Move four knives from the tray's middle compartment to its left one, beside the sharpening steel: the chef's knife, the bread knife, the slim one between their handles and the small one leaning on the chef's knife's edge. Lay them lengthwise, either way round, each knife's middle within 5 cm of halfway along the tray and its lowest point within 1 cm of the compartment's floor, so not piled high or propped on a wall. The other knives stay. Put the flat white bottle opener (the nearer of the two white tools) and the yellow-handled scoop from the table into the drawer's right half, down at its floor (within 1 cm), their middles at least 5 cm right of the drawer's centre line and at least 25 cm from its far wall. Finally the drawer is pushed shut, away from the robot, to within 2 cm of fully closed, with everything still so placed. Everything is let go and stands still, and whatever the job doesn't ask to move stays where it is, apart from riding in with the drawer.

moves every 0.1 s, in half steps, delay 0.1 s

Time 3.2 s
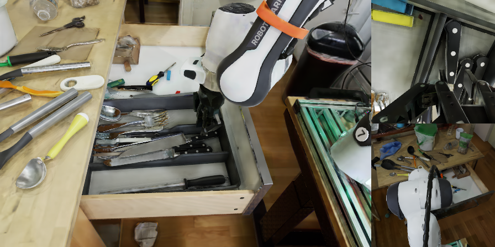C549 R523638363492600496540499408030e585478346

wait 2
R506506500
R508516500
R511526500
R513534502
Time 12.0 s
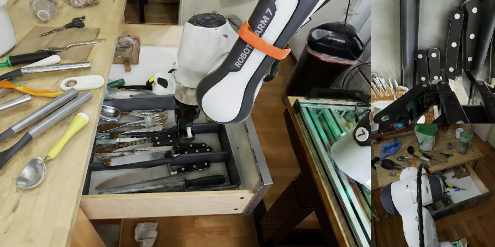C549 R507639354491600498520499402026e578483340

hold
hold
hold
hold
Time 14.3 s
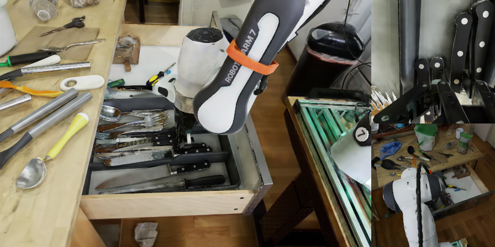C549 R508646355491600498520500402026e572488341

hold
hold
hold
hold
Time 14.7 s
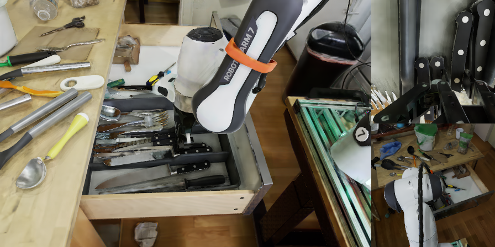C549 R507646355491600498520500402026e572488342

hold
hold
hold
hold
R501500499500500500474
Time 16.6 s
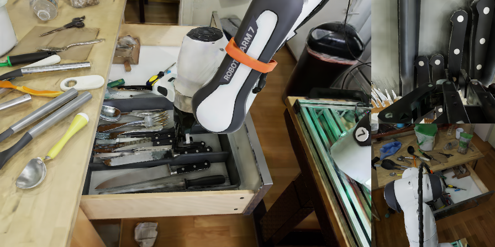C549 R507644355490599497520499402015e574486341

R474404431486494491490
R458424397482492489490
R449448378481492488490
R447478377483496488490
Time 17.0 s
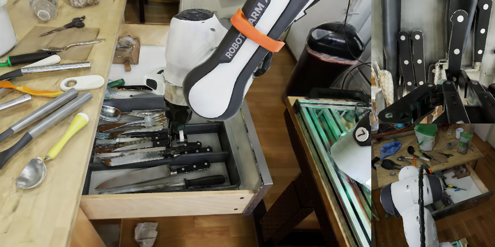C549 R501634342494599488525490404015e578483339

R447500382485498487490
R460530422490500490490
R475554458495504491490
R486558491497506491490
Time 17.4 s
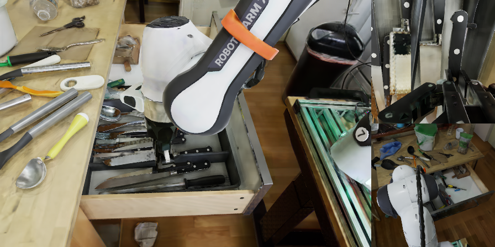C549 R495636326497598482528483406015e575486336

R491552505500506494490
R488538511
R487528509
R487520509
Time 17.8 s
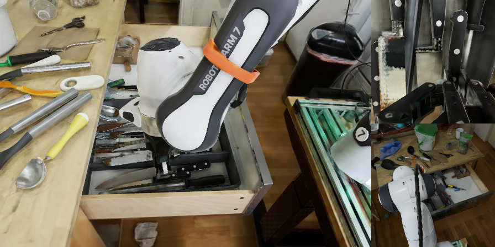C549 R495644326500598482527483405015e569491336

R489520505
R491514503
R493508501
R492500500
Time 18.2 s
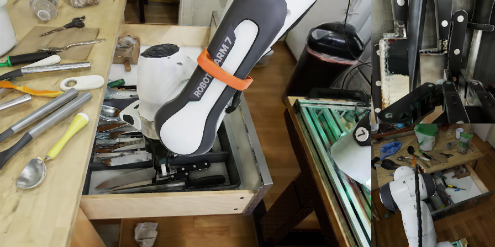C549 R495647327500598482526483405015e567493336

R492494500
R493494501
R493494501
R496496501
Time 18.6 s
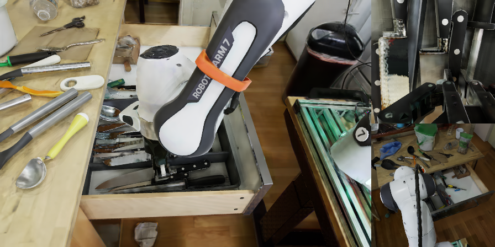C549 R494647327499598482526483405015e567493337

hold
hold
hold
R503500503
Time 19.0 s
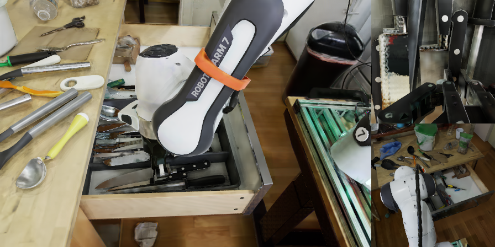C549 R494647327499598482526483405015e567493337

hold
hold
hold
hold
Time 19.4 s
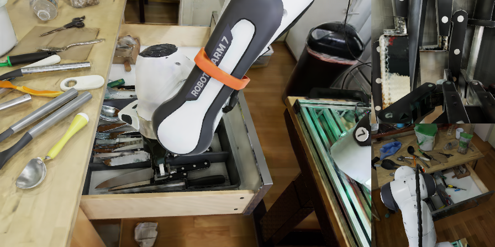C549 R494647327499598482525482405015e567493337

hold
R500498500500500500514
R500498500500500500507
R500498500500500500507
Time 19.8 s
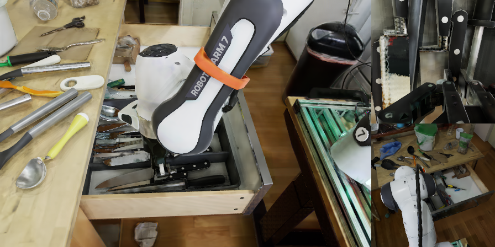C549 R494647327499598482525482405022e567493337

hold
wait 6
R503488500
R503476500
R501448501503500500516
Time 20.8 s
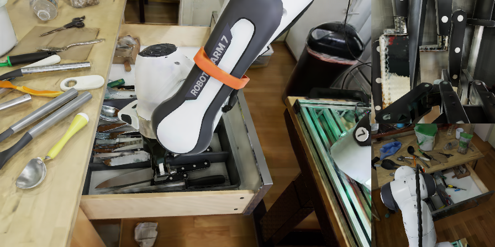C549 R494646327499598481525482405022e568492337

R501422501507500502516
R499414537522504506514
R499416566536506510505
R506456588542508510500
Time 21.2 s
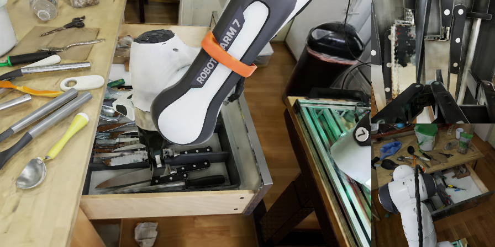C549 R491637332497599489526490404038e571489335

R507494592543510511500
R505520572535508511500
R503534550528506509500
R498530524517504506500
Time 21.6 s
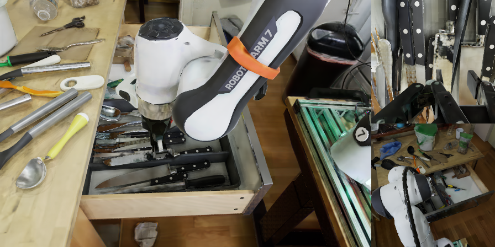C549 R492637344494599508523510403038e573487329

R494520511511502506500
R493510504505502506500
R490504504504502507500
R490502504503502506500
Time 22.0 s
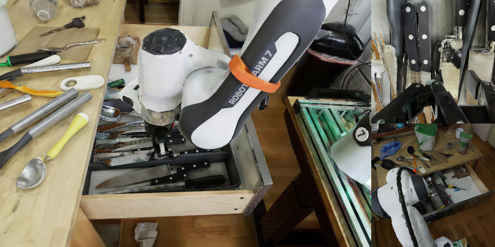C549 R492638345493599510523512403038e572489328

R491502503504502504500
R496504501
R497504500
hold
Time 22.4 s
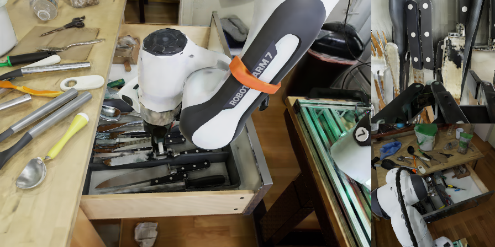C549 R491638345492599512522513403038e572489327

hold
hold
hold
hold
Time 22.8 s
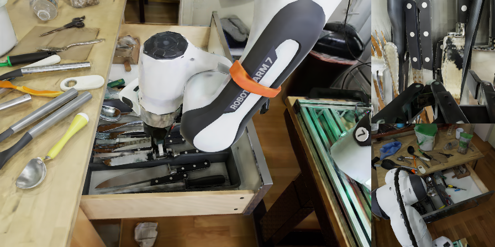C549 R491639345492599512522514403038e572489326

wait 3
R500506500
R499514501
R499524501
R496532501
R494534500
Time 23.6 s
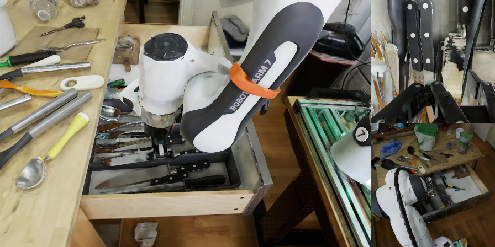C549 R492640346492599513522514403038e571490326

R493534498
R490532495
R489528494
R489520494
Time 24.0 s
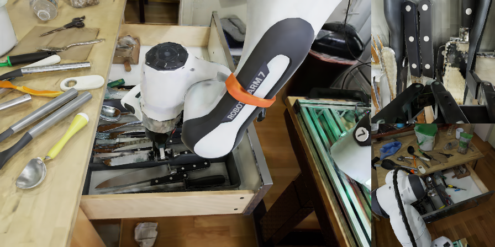C549 R492644346492599514522515404038e569492326

R490514495
R490510495
R492506494
R492506494
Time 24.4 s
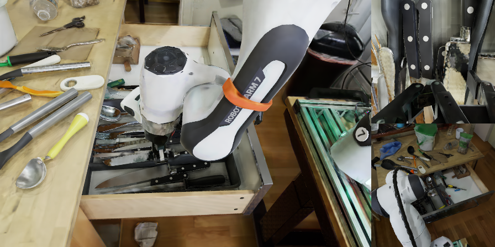C549 R491645346492599514523515404038e568493326

R493506493
R494506497
R496504498
R499504499
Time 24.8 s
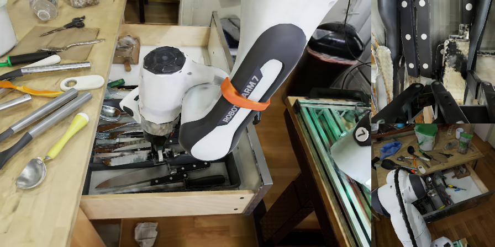C549 R491646346492599512521514403038e567494326

hold
hold
hold
hold
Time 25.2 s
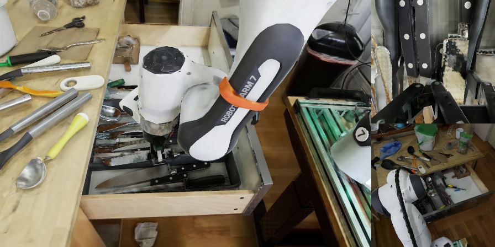C549 R490646346492599512521513403038e567494327

R500500500500498500462
R500500500500498500462
R500500503500498500464
R501502513501498501474
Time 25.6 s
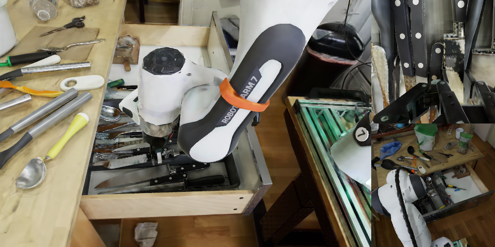C549 R490646344492599511521513403027e567494326

R501500513501498501474
R501500513501500501474
R501500513
R501500513
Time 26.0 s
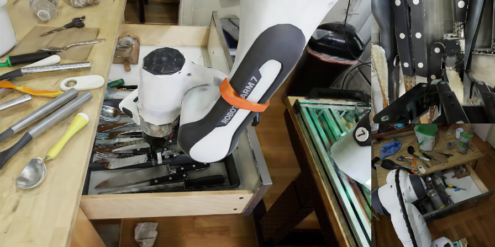C549 R490646344492599511522513403027e568493327

R501500513
R501500513
R501490513
R501478513
R502454511
R502428511499500501490
R519412482493502501490
R540402443489504500490
R568424409484504498490
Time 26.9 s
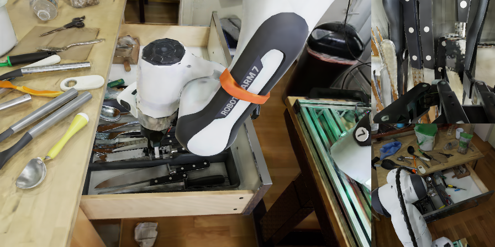C549 R489640345489599511520513403026e570491327

R584450385483504497490
R577488406486504497490
R563518430490506495490
R539526463496506498490
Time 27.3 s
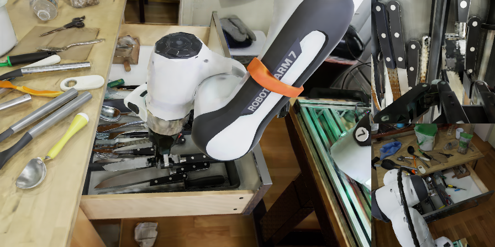C549 R497638331491599504521506402026e575486327

R522524488497506500490
R511522495
R507520496
R506518495
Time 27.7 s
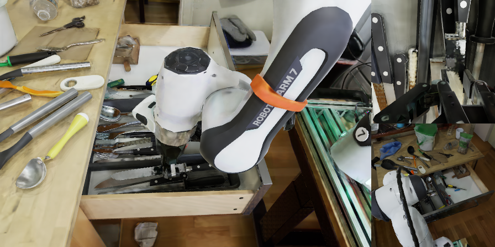C549 R499643331491600504519505402026e573488326

R503518492
R502512490
R502508490
R500504489
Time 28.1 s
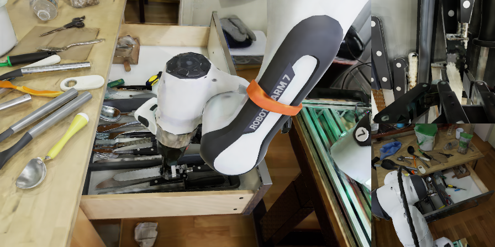C549 R499645332491599503519505402026e572489327

R500500489
R500500489
R502500490
R500496494
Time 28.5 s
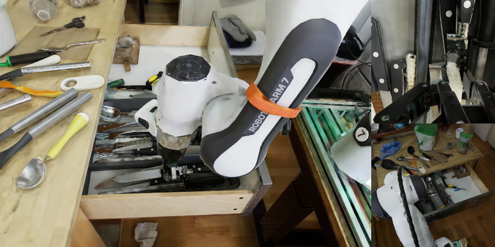C549 R499645331491600503519505402025e571489327

R499494499
R497492500
R500494500
R501494499
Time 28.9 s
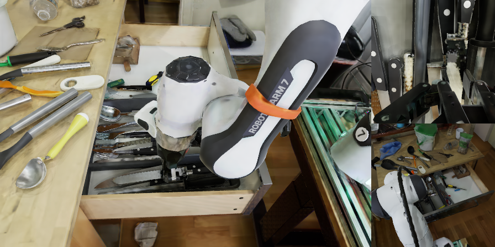C549 R499645331490599503519505402025e571490327

R503496500
R504496499
R504496499
R504496499
R504496499
R504496499
R504496499
R504496499
R504496499
R504498499
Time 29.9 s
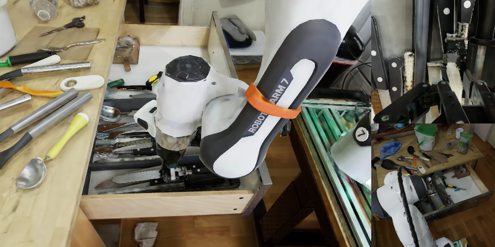C549 R499645330490599503518505402025e572489327

R506498500
R506500500
hold
hold
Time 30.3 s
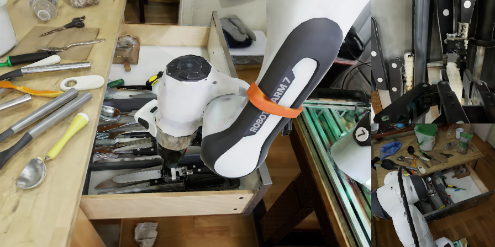C549 R499645330490599503518504402025e572489327

hold
hold
hold
R497500500501500499514
R497500500500500500508
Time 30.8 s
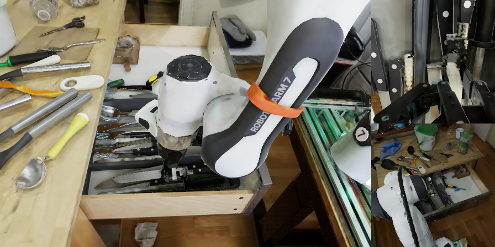C549 R500645330491600503518504402028e572489327

R497500500501500501508
hold
hold
R500504503
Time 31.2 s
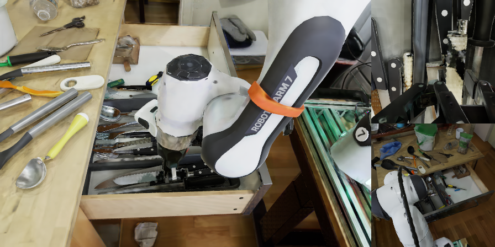C549 R499644330491600503518504402033e572489327

R498504504
R500504506
R500504506
R500504503
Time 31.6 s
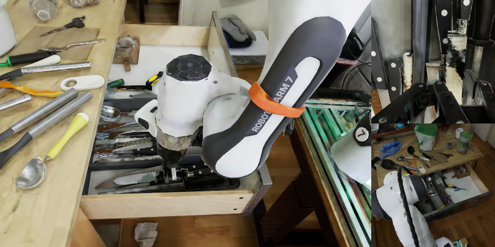C549 R499644330490600503518505402033e572489326

hold
R499490501
R497478500
R497446503503498500490
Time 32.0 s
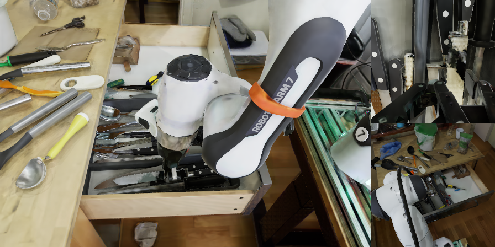C549 R499644331490599504518505402033e573488326

R499418501506498500490
R503418544516494502491
R507432584523492504500
R513462622528490504500
